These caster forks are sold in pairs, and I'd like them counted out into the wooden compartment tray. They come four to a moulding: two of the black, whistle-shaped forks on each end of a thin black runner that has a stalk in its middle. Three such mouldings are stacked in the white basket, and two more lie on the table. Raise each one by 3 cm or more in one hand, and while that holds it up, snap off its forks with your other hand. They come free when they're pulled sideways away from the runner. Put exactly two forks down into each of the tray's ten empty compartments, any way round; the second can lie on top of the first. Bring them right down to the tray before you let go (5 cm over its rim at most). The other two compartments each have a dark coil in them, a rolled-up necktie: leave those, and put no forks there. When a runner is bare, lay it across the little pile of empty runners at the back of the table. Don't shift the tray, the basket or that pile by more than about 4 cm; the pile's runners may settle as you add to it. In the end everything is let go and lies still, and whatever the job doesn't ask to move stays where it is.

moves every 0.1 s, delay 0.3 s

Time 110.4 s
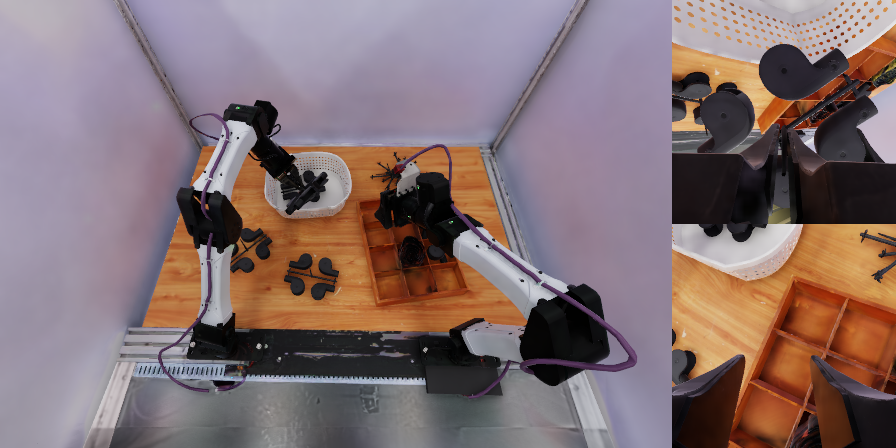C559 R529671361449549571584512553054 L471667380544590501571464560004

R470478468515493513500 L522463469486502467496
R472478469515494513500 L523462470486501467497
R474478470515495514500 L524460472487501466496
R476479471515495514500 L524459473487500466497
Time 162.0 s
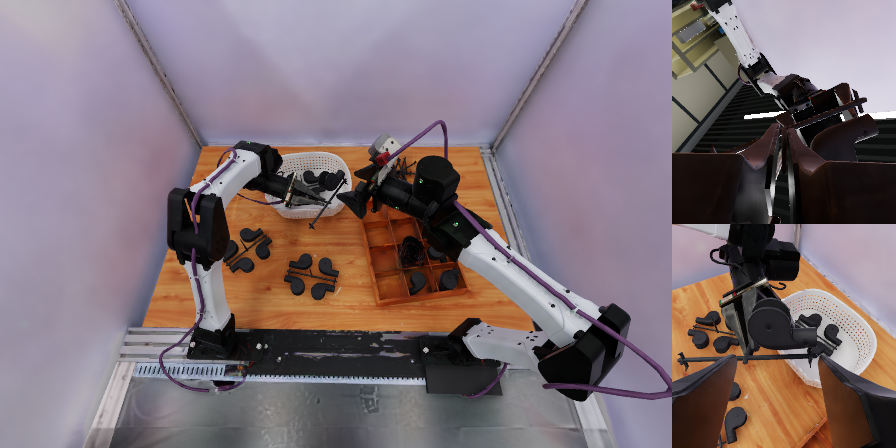C559 R502627353418508556556493583067 L489648352593519470536455582004

R487475501507497506500
R487476502507498506500
R488476500506498506500
R491477499505498505500
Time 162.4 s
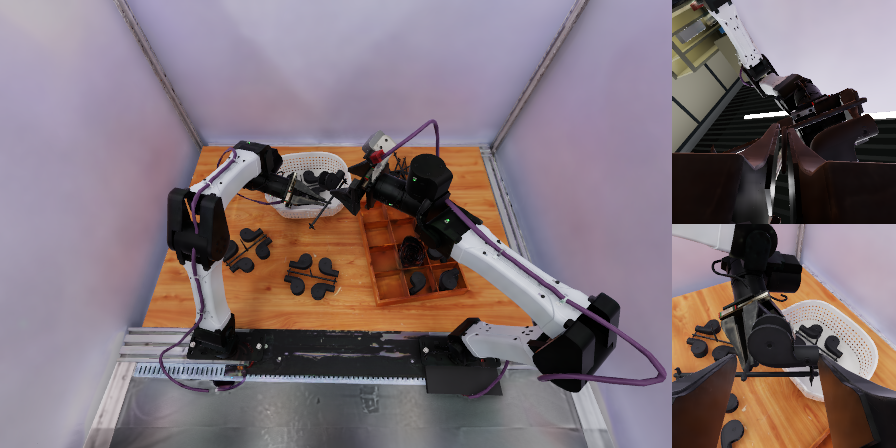C559 R499627355417505555555491583067 L489648352593519470536455582004

R493478498505499505500
R495478498504499504500
R495479497504499504500
R495481497503499504500
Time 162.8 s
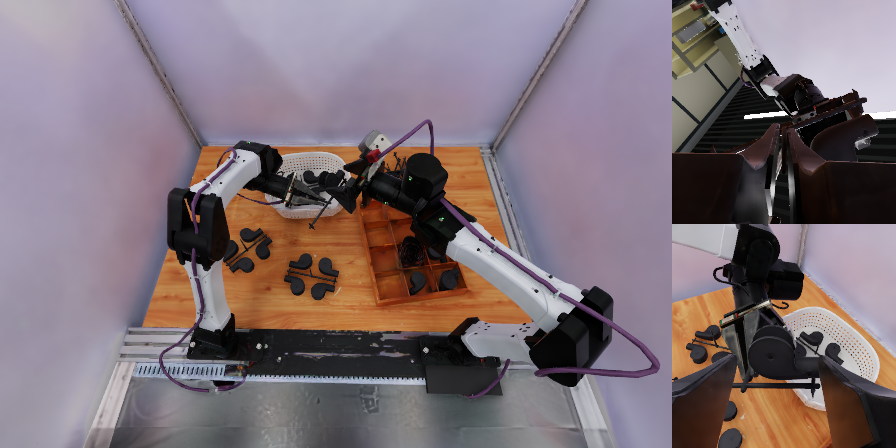C559 R497626356416502554554490584067 L489648352593519470536455582004

R496484498503499503500
R498490499
R499496500
hold
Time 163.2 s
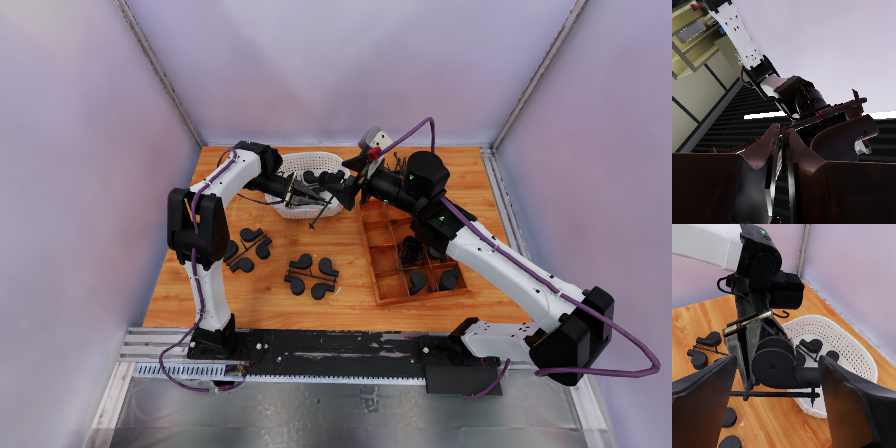C559 R496622355416499553553489584067 L489648352593519470536455582004

R500502500
hold
hold
hold
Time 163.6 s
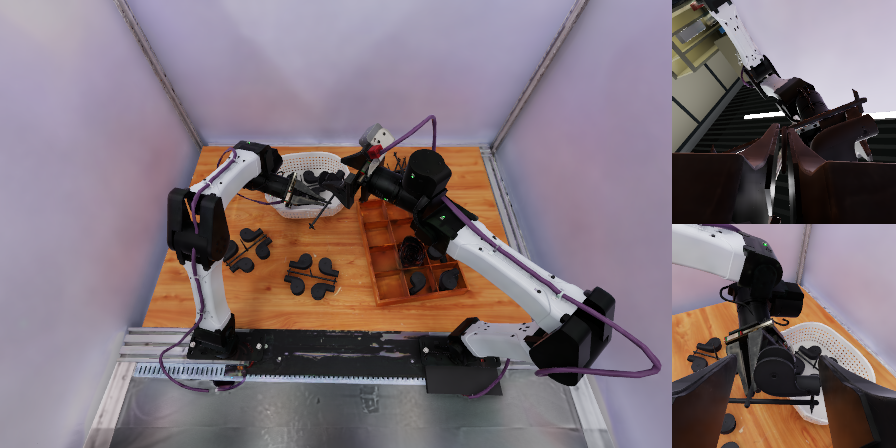C559 R496620355415497553553488584067 L489648352593519470536455582004

R497508502499501499500
R495514503
R494516503499501498500
R495519504498502498500
R497520505498503497500
R498522506498503497500
R498523506498503496500
R499524506498503496500
